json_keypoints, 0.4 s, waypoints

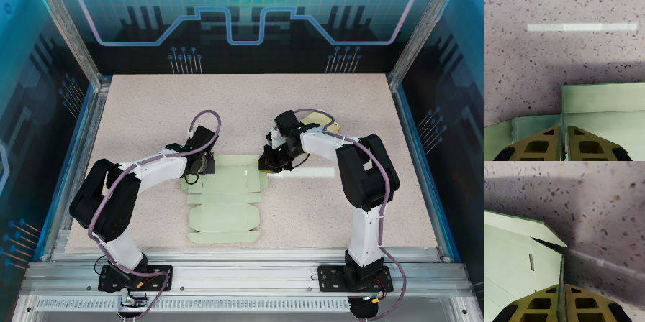R 338 -56 25, -1 56 -83, 3 -83 -56, 0. L 347 141 44, 48 -1 -88, -1 -100 1, 5. Camera -167 7 946, 50 0 -86, 0 -100 0
{"right": {"points": [338.4, -122.5, 124.2, 337.3, -47.3, 30.2, 338.0, -64.2, 18.9]}, "left": {"points": [289.0, 142.2, 149.3, 346.7, 128.2, 44.2, 346.9, 153.0, 44.0]}}

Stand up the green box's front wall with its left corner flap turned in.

{"right": {"points": [339.9, -125.8, 120.8, 337.4, -50.4, 26.9, 337.2, -67.0, 15.8]}, "left": {"points": [288.9, 141.1, 142.0, 349.1, 121.6, 38.6, 349.5, 155.4, 38.0]}}
